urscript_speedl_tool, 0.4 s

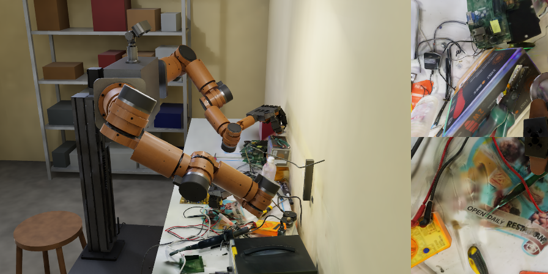R 60 893 1596, -4 99 13, -26 12 -96, 54, tips -95 -73 150, -106 -128 153, -82 -147 151, -37 -90 43, -19 -109 35. L 398 712 2053, 45 89 -8, 19 -1 98, 30, tips -92 77 146, -102 121 144, -66 123 142, -37 90 42, -18 109 35. Camera 951, 0 34 94, 100 0 0

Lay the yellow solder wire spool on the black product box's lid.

speedl(in_tool([0.000, 0.000, 0.000, 0.00, 0.00, 0.00]), a=5) # right
rq_move(164) # right
set_thumb([0.000, 0.000, 0.000]) # right
set_index([0.000, 0.000, 0.000]) # right
set_middle([0.000, 0.000, 0.000]) # right
set_ring([0.000, 0.000, 0.000]) # right
set_little([0.000, 0.000, 0.000]) # right
speedl(in_tool([0.014, -0.002, 0.032, 0.13, 0.09, -0.19]), a=5) # left
rq_move(207) # left
set_thumb([0.000, 0.000, 0.000]) # left
set_index([0.000, 0.000, 0.000]) # left
set_middle([0.000, 0.000, 0.000]) # left
set_ring([0.000, 0.000, 0.000]) # left
set_little([0.000, 0.000, 0.000]) # left
